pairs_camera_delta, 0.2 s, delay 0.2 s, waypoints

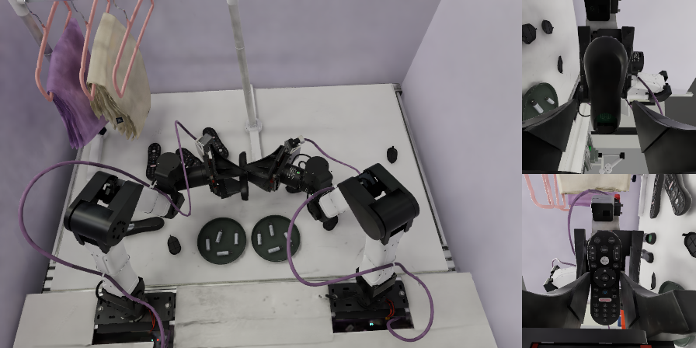R -35 -9 927, -91 -37 20, 0 49 87, 40. L -50 11 918, 97 -21 11, -1 -50 -86, 79. Camera 967, -1 -50 -86

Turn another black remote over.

R: rotation rx=-0.7 ry=+0.4 rz=-0.2 grip=-14 | L: position x=+0 y=-1 z=-1 rotation rx=+0.4 ry=+0.4 rz=+0.1 grip=+1
